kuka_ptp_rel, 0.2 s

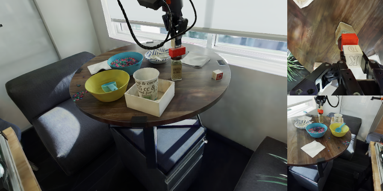R joints 2 39 -25 -69 16 112 0, 743 -193 166, 11 -4 -99, 38 93 0, 29. Camera 233 -571 383, 51 62 -59, 71 -69 -11

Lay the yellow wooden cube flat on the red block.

PTP_REL {A1 -0.03, A2 -0.03, A3 0.03, A4 -0.03, A5 -0.02, A6 0.07, A7 -0.01}
GRIP(0.4)
